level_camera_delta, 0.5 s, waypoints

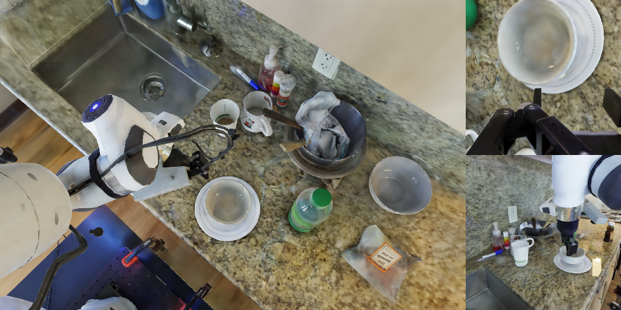R -100 803 249, 41 91 -11, -90 39 -17, 68. Camera 933, 0 93 37, 100 0 0

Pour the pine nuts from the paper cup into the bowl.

R492519585453454469520
